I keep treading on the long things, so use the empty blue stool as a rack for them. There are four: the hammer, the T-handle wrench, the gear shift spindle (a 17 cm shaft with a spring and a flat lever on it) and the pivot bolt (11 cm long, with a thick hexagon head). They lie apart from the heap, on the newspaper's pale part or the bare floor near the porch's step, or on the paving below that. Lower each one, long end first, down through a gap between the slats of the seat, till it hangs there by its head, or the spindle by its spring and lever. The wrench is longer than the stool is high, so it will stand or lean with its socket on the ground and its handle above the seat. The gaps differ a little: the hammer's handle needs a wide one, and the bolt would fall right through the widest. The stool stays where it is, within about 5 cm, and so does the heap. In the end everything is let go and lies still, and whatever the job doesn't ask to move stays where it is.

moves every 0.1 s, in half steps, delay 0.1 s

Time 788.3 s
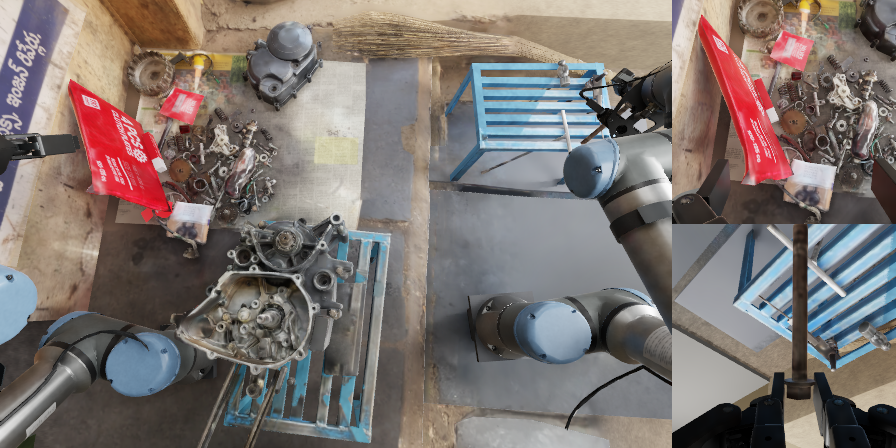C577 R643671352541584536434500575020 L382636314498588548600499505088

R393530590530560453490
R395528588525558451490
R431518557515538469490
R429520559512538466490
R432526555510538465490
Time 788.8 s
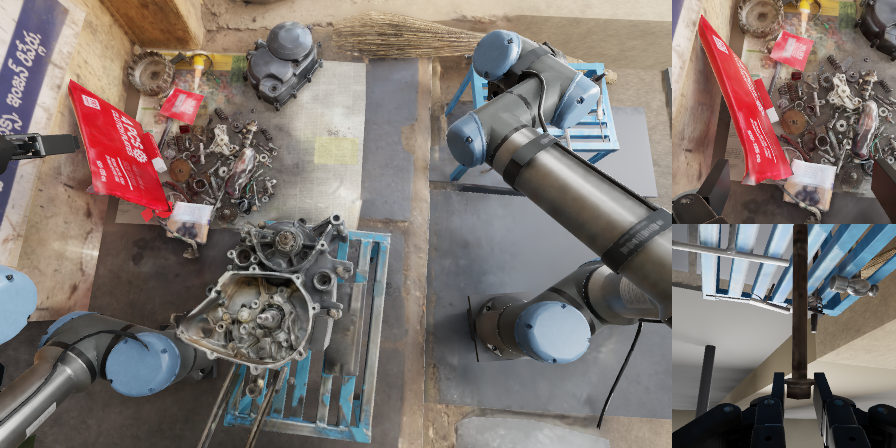C577 R623677370578557524470501595020 L382636314498588548600499505088

R410538574510546457490
R434536554506536466490
R446532543503530474490
R468526524503518484490
R479522515500510492490
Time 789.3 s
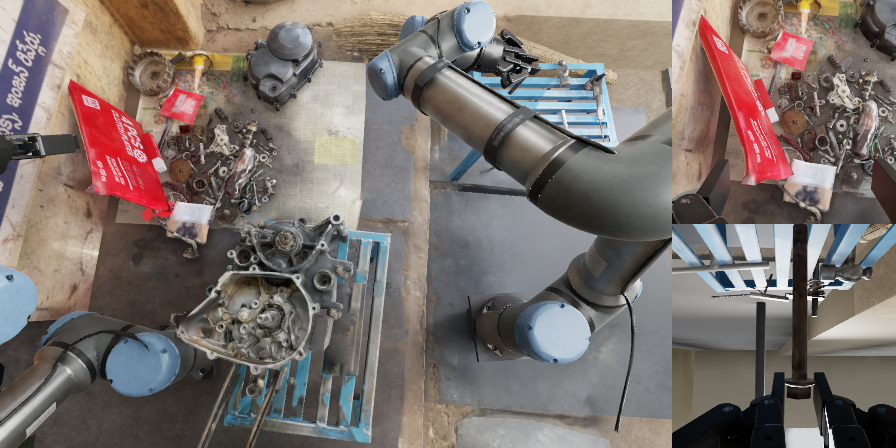C577 R608684382594533502498500600020 L382636314498588548600499505088

R493512504
R495504503
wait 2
R498504499
R498506499
R498516499
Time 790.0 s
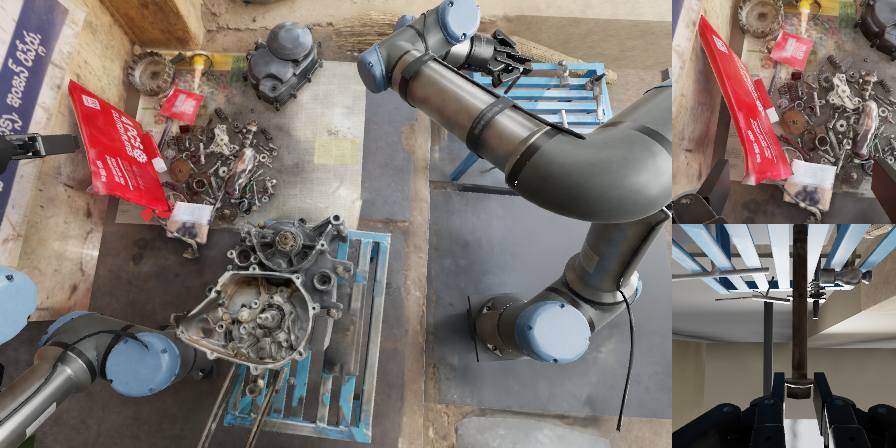C577 R606687383595531499501500600020 L382636314498588548600499505088

R498524499
R498534499
R498538501
R496554501501500502490
R496566501
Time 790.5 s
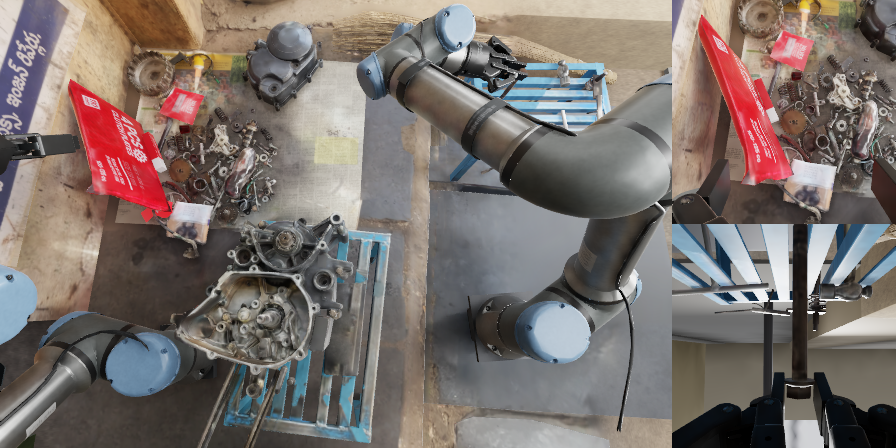C577 R606693383595531499501500600020 L382636314498588548600499505088

R496582499500500506490
R496590501
R496584501498500506490
R496572501
R498548499
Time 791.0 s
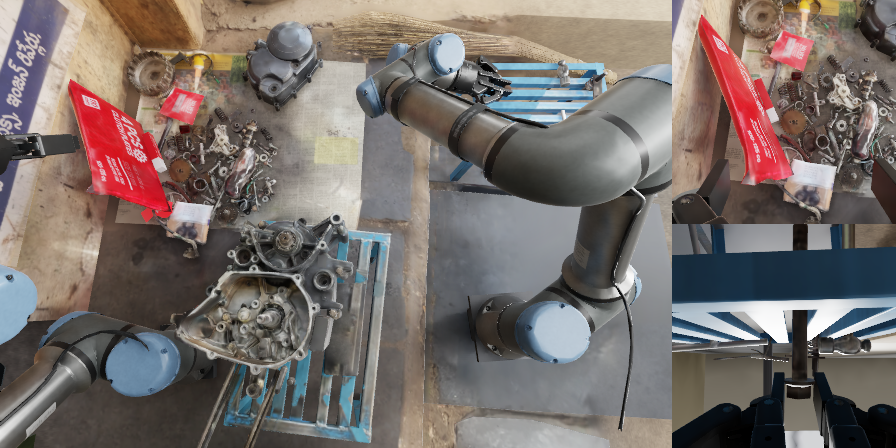C577 R605711384594535499501500600020 L382636314498588548600499505088

R498534499499500502490
R498518499
R500512500
R501506498
hold
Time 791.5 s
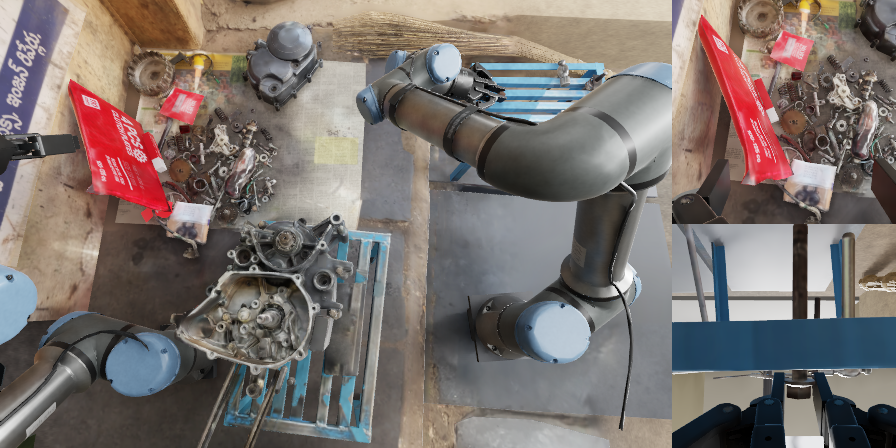C577 R605717384593536499501500600020 L382636314498588548600499505088

hold
hold
hold
R500502500500500500530
R500500500500500500530
R500500500500500500530
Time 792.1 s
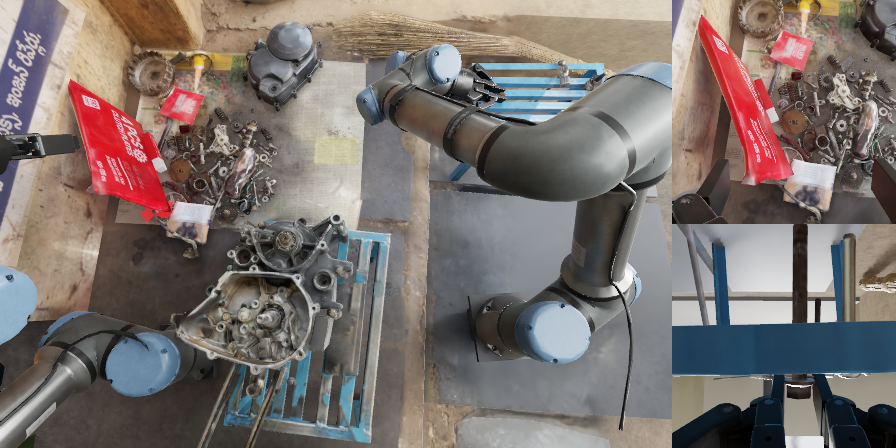C577 R605717383593536499501500600024 L382636314498588548600499505088

R500500500500500500522
R500500500500500500511
hold
hold
R494492500500500500538
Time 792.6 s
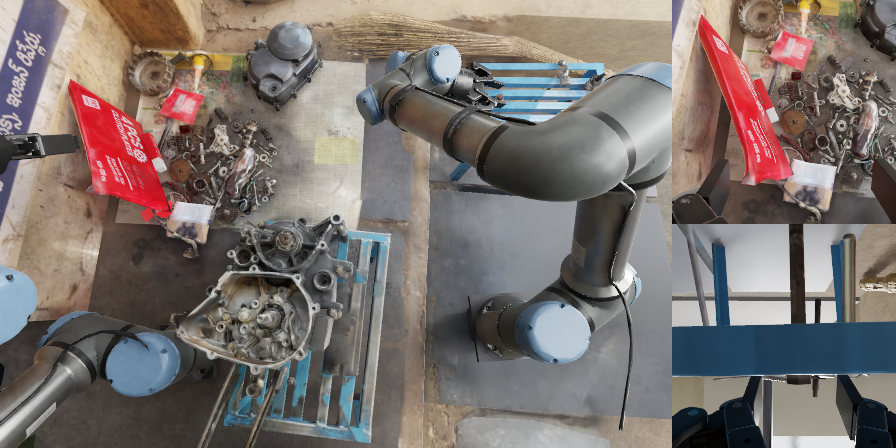C577 R605717383593536499501500600050 L382636314498588548600499505088

R489486501500500500538
R477468502501500504537
R470454502502500509525
R464432502502500523514
R465418500501500534500
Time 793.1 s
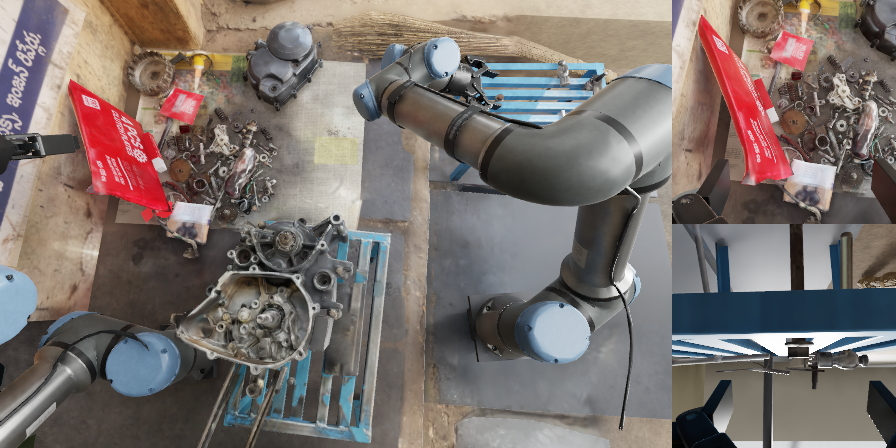C577 R601711383592539499501500600086 L382636314498588548600499505088

R472406502502500551500
R483404501502500559500
R493414502501500561500
R496428499501500554500
R498450499502500538500
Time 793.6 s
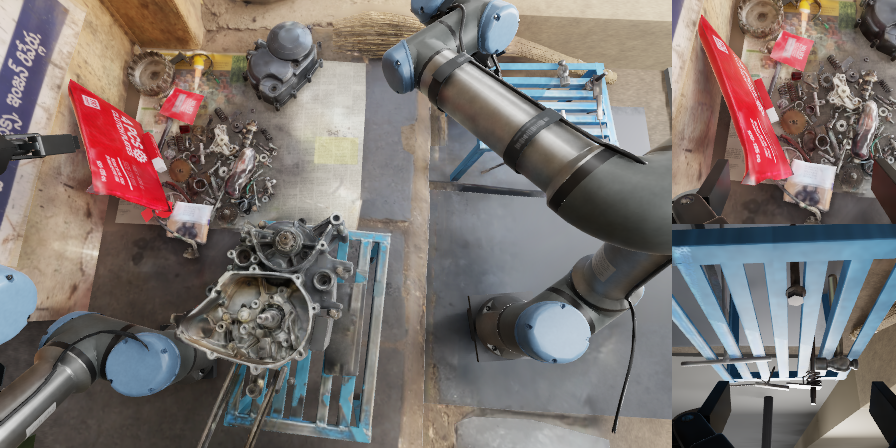C577 R596692383569572499501500600087 L382636314498588548600499505088

R498462501501500525500
R499482502501500511500
R501490502
R502496501
R502496501
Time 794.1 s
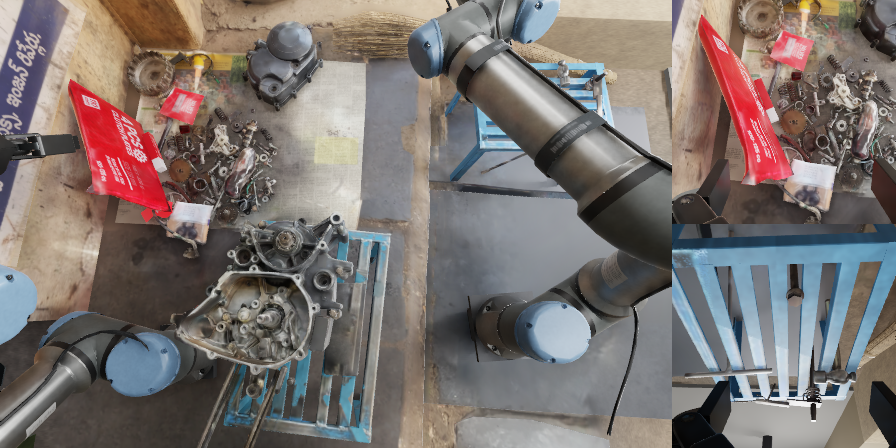C577 R596687383557582499501500600087 L382636314498588548600499505088

hold
hold
hold
hold
hold
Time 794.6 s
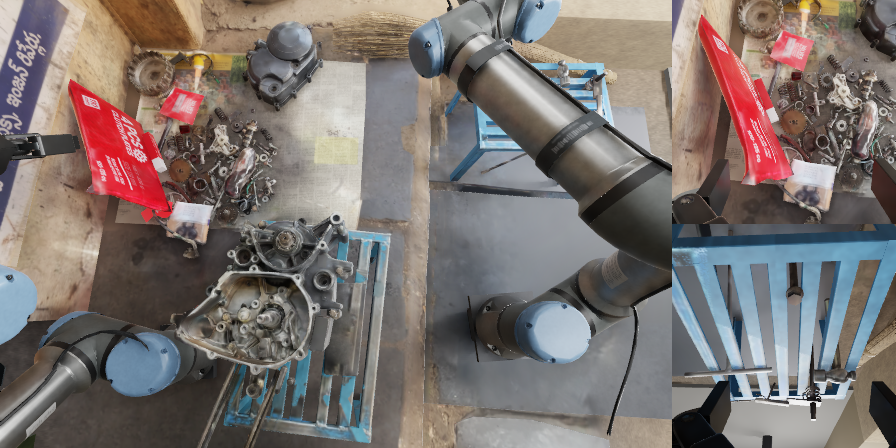C577 R596686383557582499501500600087 L382636314498588548600499505088

hold
hold
hold
hold
hold
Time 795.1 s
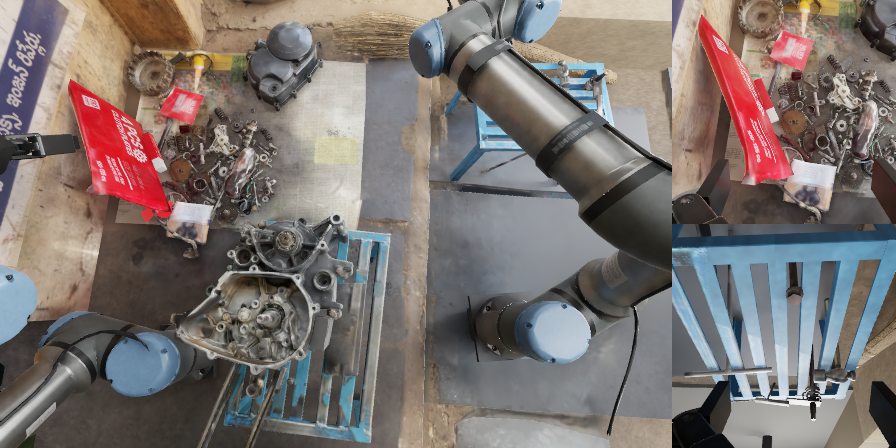C577 R596686383557582499501500600087 L382636314498588548600499505088

hold
hold
hold
hold
hold
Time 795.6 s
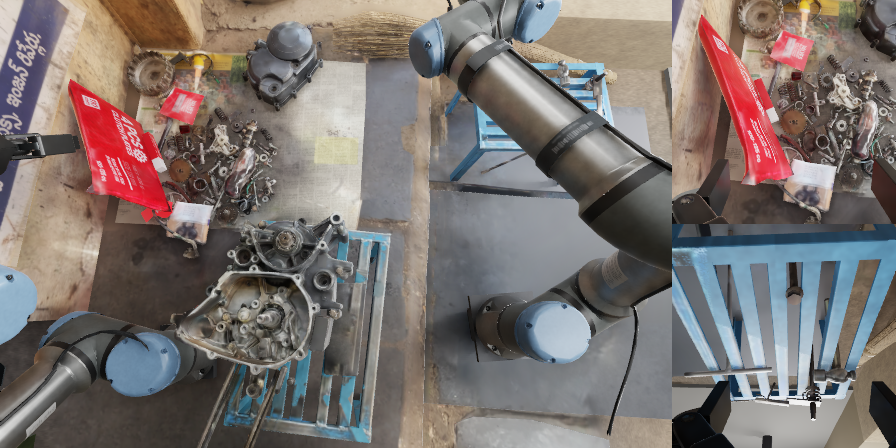C577 R596686384557582499501500600087 L382636314498588548600499505088

done
